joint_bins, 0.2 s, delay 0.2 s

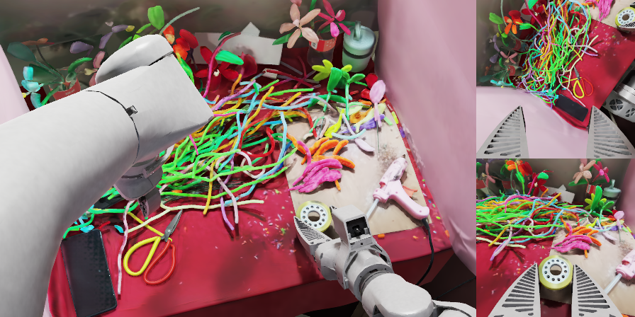R joints -90 -17 -6 -146 36 -69 -28, 487 -145 48, 78 13 -62, 16 -99 0, 62. L joints -97 3 153 -113 -128 47 -11, 483 173 309, 34 19 -92, -78 -50 -39, 119. Camera 43 75 1053, 51 -8 -86, -16 -99 0

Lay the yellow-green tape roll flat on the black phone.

130 114 108 130 119 147 138 106 128 128 128 128 128 128 128 253
